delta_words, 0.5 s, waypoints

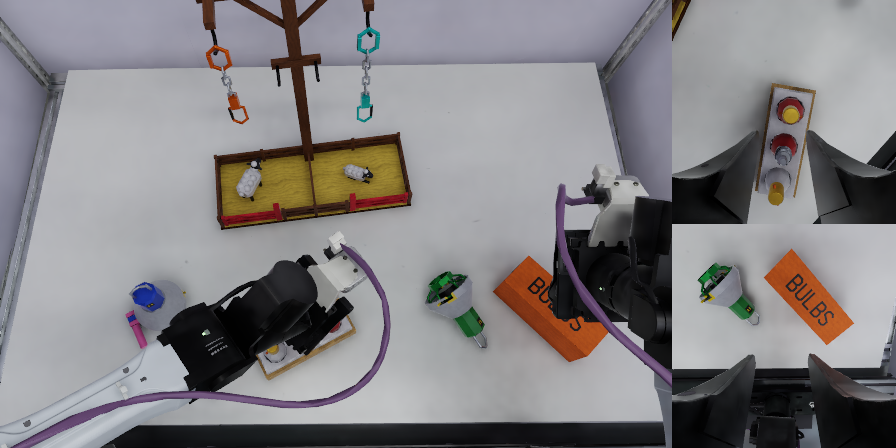R 287 650 168, -1 87 49, 100 0 1, 47. L -39 763 170, 53 73 44, 63 1 -78, 43. Camera 899, -2 93 37, 100 2 0

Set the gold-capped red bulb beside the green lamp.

R right 0 tipaway 0 open 1 L right 1 down 12 near 8 tipnear 2 cw 1 tipleft 2 close 1
